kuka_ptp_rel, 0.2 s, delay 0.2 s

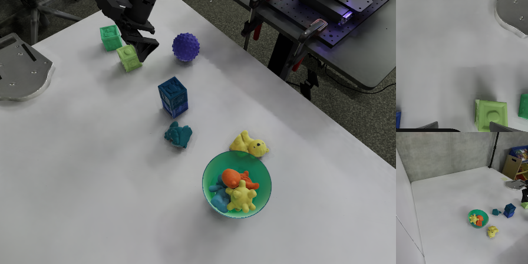R joints -26 148 117 -22 -11 -17, 544 -248 102, 61 -10 -78, -12 -99 3, 74. Camera 756 258 627, -29 -34 -89, -75 66 -1

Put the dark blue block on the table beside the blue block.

PTP_REL {A1 2.42, A2 -2.79, A3 -3.08, A4 -0.28, A5 0.19, A6 0.39}
GRIP(74.0)
